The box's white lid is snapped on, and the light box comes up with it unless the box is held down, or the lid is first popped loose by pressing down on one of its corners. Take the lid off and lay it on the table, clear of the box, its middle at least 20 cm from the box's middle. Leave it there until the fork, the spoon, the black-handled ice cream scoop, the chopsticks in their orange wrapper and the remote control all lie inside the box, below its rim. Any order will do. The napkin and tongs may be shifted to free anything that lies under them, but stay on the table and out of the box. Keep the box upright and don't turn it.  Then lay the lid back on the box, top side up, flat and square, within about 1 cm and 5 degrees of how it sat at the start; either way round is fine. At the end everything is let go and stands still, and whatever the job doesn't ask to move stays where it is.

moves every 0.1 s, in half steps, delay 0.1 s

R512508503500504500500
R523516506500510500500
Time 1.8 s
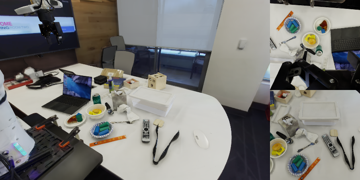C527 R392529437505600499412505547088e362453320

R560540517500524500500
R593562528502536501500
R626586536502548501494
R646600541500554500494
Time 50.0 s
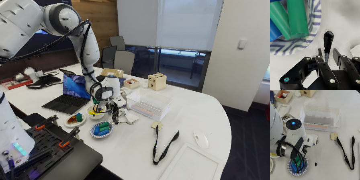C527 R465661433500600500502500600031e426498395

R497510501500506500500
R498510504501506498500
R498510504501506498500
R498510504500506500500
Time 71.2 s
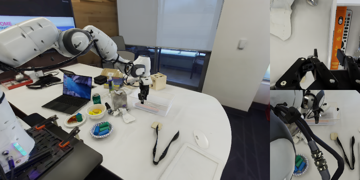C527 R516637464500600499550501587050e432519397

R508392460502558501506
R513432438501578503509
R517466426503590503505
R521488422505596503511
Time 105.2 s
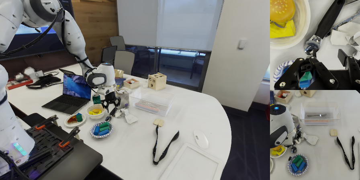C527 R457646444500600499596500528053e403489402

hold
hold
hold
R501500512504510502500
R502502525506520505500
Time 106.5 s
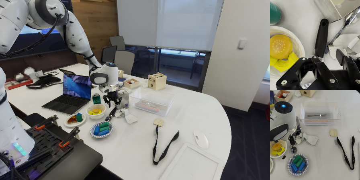C527 R457645458492599515599510487044e408491402

R501516540505528513500
R502514529504518511500
R502512521503512508500
R501510516501510507500
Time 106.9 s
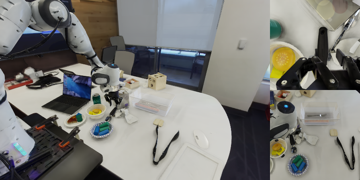C527 R457646462490598519596514476044e409493403

R502508514501508507500
R500508515502508505500
R500508513500506504500
R501506507
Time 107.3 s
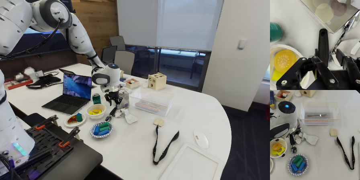C527 R457646463489597520595516473044e410494403

R501504503
hold
hold
hold
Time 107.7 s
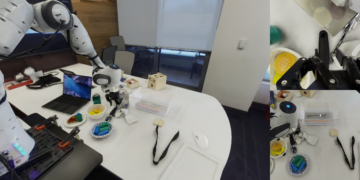C527 R458647464488597520594517471044e411495403

hold
hold
hold
hold
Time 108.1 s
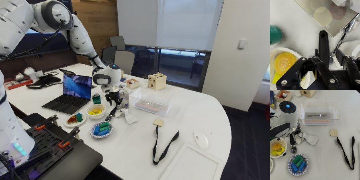C527 R458647464488597520594517472044e411495403

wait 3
R498510504
R497522507
R496542514
R495560520
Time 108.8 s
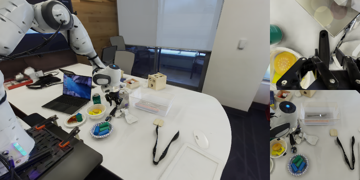C527 R457648464488597519594517472044e411496404

R499570522
R502574523
R508564521
R510554520504504495500
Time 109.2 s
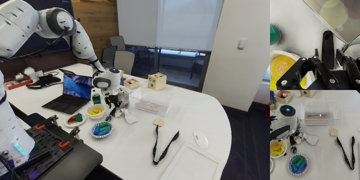C527 R455656465486597518594518473044e412502406

R510536516504504495500
R508522510504504495500
R507512508503504497460
R507508508503504497460
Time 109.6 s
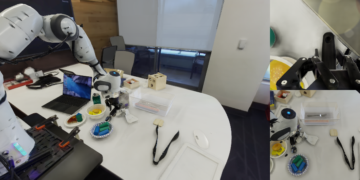C527 R455660466486597518594518472043e413506407

R507506508503504497460
R507506508503502497469
R505506509503502497469
R505506509503502497469
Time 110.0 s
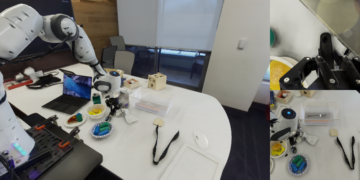C527 R455660466487597518594518472031e413506407

R505506509
R506506507
R504506506
R503506503
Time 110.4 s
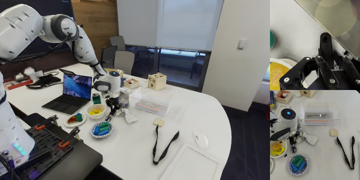C527 R456660467488597519594518471031e413506407

R502506501
R501506498
R501506498
R501506498
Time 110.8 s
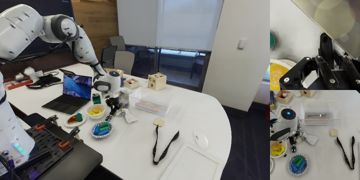C527 R456660467488597519594518471031e413506407

R503490495
R503472488
R507438481
R511402472
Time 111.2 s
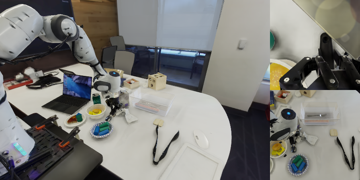C527 R456660467488597520594517472031e413506407

R512376468
R508360464
R495372463
R483394461496498505490
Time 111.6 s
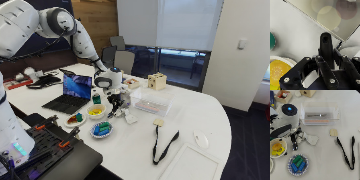C527 R461651467491597522594516471031e412500405

R476424462494496504490
R472448465493496506490
R471462467493496506490
R476468471493496506490
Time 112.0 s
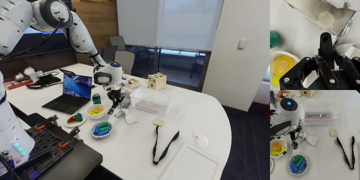C527 R462643466490597523594516471031e411493402

R478466472494496504490
R480464476494496504490
R483464479494498504490
R486468487
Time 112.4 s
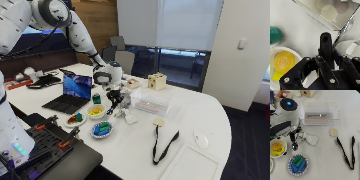C527 R460643463489597521595517472031e410492401

R492476494
R496488498
hold
R502506501
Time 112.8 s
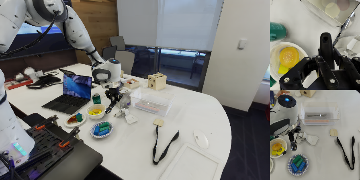C527 R458638462488597519594517472031e409488400

R504508502
R505508504
R505508504
R505508504
R505508504
R505508504
R506508505
R506506505
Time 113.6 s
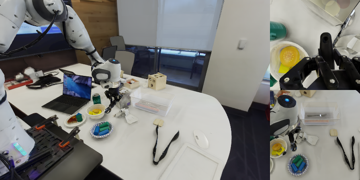C527 R458639461488597519594518471031e408488400

R506504507
R505502504
R505500504
hold
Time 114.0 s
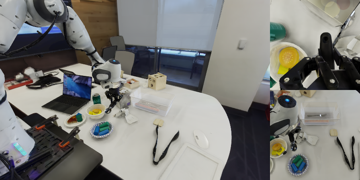C527 R458639462488597519594517472031e409489400

hold
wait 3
R503484495501498498490
R503470493502496496490
R510426483504488491490
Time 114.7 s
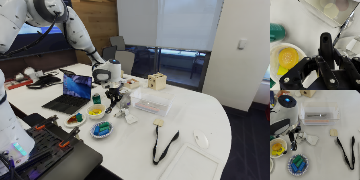C527 R459639462488597519594517472031e409488400

R514382475505482489490
R527342475508472484490
R533318476508466482490
R548344496512450475490
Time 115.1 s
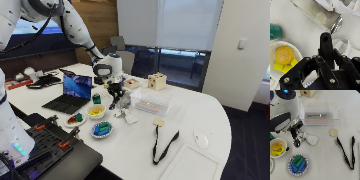C527 R466627462495598520597509479031e407483396

R559380516512438470490
R583436545512428464490
R608478567512424459490
R632504592514422456490
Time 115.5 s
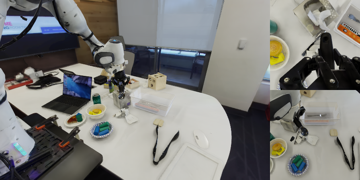C527 R477609466504596526600494507031e406476390

R648520608515422454490
R659528618516422452490
R663530624517422453490
R657536623517422453490
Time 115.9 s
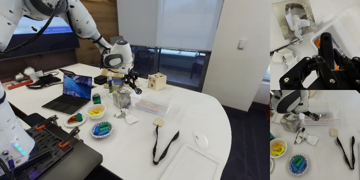C527 R497608479514592536586471541031e416485392

R651540621518424451490
R628568604516438461490
R605594586514454469490
R572624564512470479490
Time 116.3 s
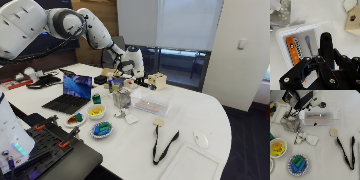C527 R516614493518586547560453564031e429504394

R545642550509480486490
R527648537509488491490
R521646530509490491490
R520628527509492491490
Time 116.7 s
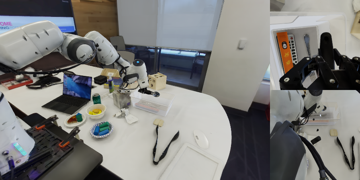C527 R520635497517585550552449569031e435527396

R522610523509494491490
R523578522509494491490
R517552521508494493490
R512524521507494494490
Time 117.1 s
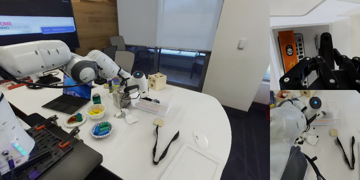C527 R522653497518584551550448569031e433547395

R508504521506494496490
R504494520505496498514
R501490518504496500511
R498492514503496499511
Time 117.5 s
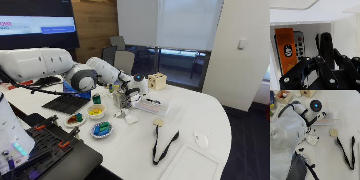C527 R523655498519583552548445568034e432556394

R494496513502496501505
R492504507
R492508503
R496508498
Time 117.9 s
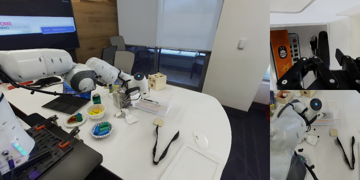C527 R523654500519582554548445568042e431557394

R499506497
hold
hold
hold
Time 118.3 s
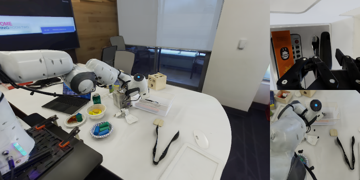C527 R523655500519582554548445568042e431558394

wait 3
R500484500
R500468500498498499500
R501424498498494499500
R500384496496492500500
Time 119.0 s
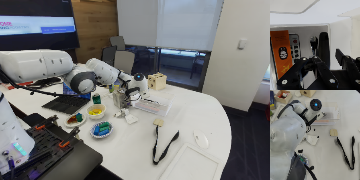C527 R523653501519582554546444569042e431556394

R495350491493492501500
R490330484492490503500
R474330470490488502500
R460338453488488503500
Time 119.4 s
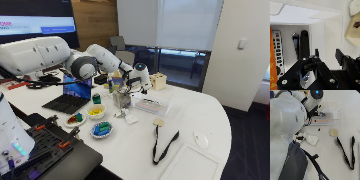C527 R526633504519581555541442571042e434539395

R432376427478470501500
R410410408470454497500
R385452383463440494495
R370482367460430492495
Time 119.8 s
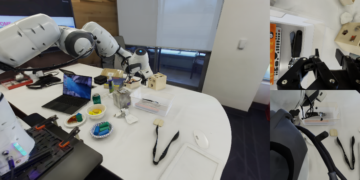C527 R520614501512585552527447580042e435515393

R357500357459426490493
R351506351459424488500
R349504351459422488500
R350500349459422488500
